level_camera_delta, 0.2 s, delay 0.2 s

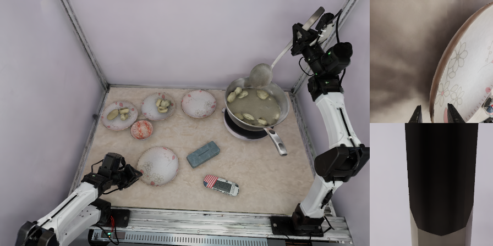R 393 436 685, -36 -31 88, 91 6 40, 9. L -227 928 313, 50 80 33, 66 -60 45, 24. Camera 965, -1 84 54, 100 1 0

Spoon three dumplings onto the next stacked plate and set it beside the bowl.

R500500500500500500491 L501509504499499502501
